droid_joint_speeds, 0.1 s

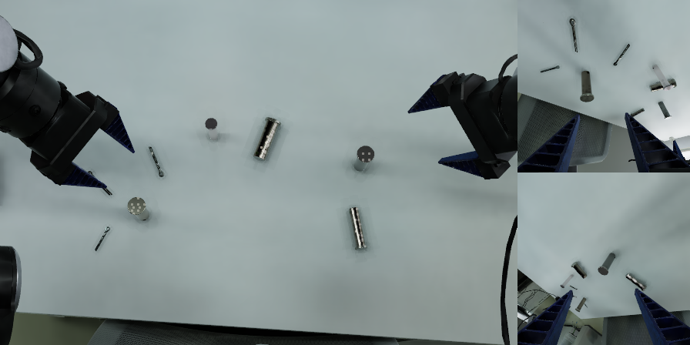R joints -47 -32 -3 -69 -60 100 -36, 459 -203 159, 12 47 -87, -69 -59 -42, 83. L joints -50 36 0 -53 61 109 34, 397 234 128, -18 -46 -87, 82 -56 13, 61. Camera 141 14 1122, 25 2 -97, 6 -100 0

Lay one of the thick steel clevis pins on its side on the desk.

[0.16, 0.27, -0.16, -0.06, 0.26, -0.09, 1.63, 0.40, 0.36, -0.14, 0.01, -0.23, -0.11, -0.19, -0.40, 0.55]
